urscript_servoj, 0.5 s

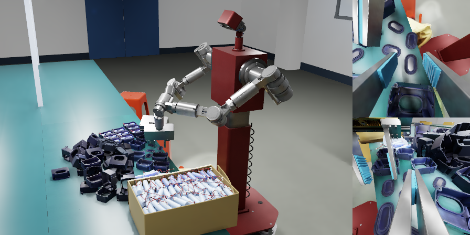R joints 142 -66 2 83 20 -8 -143, 476 -42 62, 48 78 -41, 85 -52 1, 0. L joints -141 -101 144 -49 -65 74 65, 432 7 51, -17 -55 -82, -96 30 0, 43. Camera 943 1681 840, -32 -88 -34, -94 34 0
servoj([2.4707, -1.1479, 0.0320, 1.4412, 0.3540, -0.1411, -2.4878]) # right
rq_move(255) # right
servoj([-2.4528, -1.7602, 2.5125, -0.8543, -1.1336, 1.2962, 1.1424]) # left
rq_move(107) # left

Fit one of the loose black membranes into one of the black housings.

servoj([2.4742, -1.1431, 0.0289, 1.4415, 0.3573, -0.1361, -2.4871]) # right
servoj([-2.4301, -1.7616, 2.5181, -0.8411, -1.1257, 1.2761, 1.1603]) # left
rq_move(110) # left
